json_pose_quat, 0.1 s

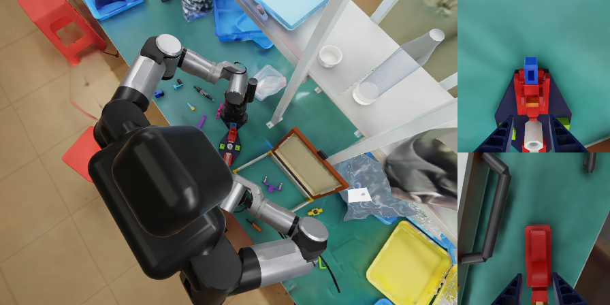R 151 -113 40, 5 -14 -99, -94 -35 0, 29. L 335 163 68, -14 -14 -98, 68 -73 1, 34. Camera 118 -109 1044, 13 19 -97, 81 -58 0
{"right": {"position": [0.151, -0.113, 0.040], "rotation": [0.044, 0.820, -0.568, 0.063], "gripper": 0.029}, "left": {"position": [0.335, 0.163, 0.068], "rotation": [0.041, 0.925, 0.365, -0.093], "gripper": 0.034}}

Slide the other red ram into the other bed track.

{"right": {"position": [0.150, -0.113, 0.035], "rotation": [0.044, 0.820, -0.567, 0.062], "gripper": 0.030}, "left": {"rotation": [0.041, 0.925, 0.365, -0.094], "gripper": 0.033}}
